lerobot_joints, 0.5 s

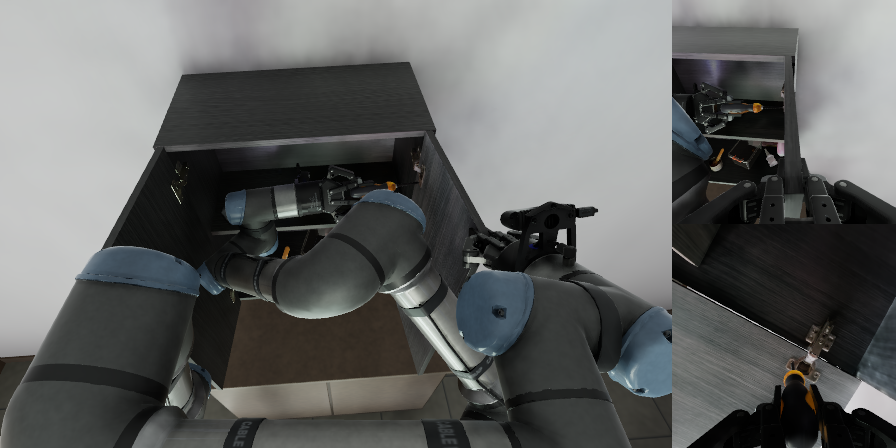R joints -40 -138 -78 36 -44 241, 539 -152 556, 10 -100 0, 48 5 88, 31. L joints -5 -75 71 -70 -33 -109, 308 -305 670, 85 8 -53, 9 -100 0, 17. Camera -44 -53 1156, 63 -2 -78, -6 -100 -3
{"right_j1.pos": -40.4, "right_j2.pos": -138.0, "right_j3.pos": -78.1, "right_j4.pos": 36.3, "right_j5.pos": -44.0, "right_j6.pos": 240.7, "right_grip.pos": 35, "left_j1.pos": -4.9, "left_j2.pos": -75.1, "left_j3.pos": 71.4, "left_j4.pos": -70.2, "left_j5.pos": -33.5, "left_j6.pos": -109.4, "left_grip.pos": 19}

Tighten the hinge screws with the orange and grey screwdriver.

{"right_j1.pos": -40.7, "right_j2.pos": -137.9, "right_j3.pos": -78.5, "right_j4.pos": 36.3, "right_j5.pos": -43.7, "right_j6.pos": 244.9, "right_grip.pos": 15, "left_j1.pos": -4.9, "left_j2.pos": -75.1, "left_j3.pos": 71.4, "left_j4.pos": -70.2, "left_j5.pos": -33.5, "left_j6.pos": -109.4, "left_grip.pos": 5}
